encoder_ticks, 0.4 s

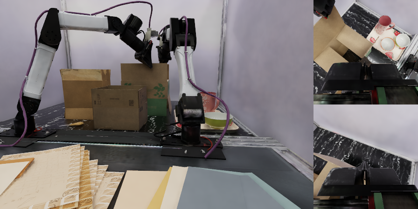R joints 12 120 121 -28 -11 -5, 574 -147 274, 82 38 -43, 41 -91 -1, 0. L joints -51 112 114 -37 1 0, 338 -120 267, 51 -66 -56, -79 -61 0, 0. Camera -557 -257 250, 97 12 -20, 12 -99 0
2188,3411,3421,1733,1923,1995,0,1464,3320,3346,1631,2059,2051,0

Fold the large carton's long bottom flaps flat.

2193,3282,3240,1670,1882,2032,0,1524,3414,3440,1623,2109,2078,0
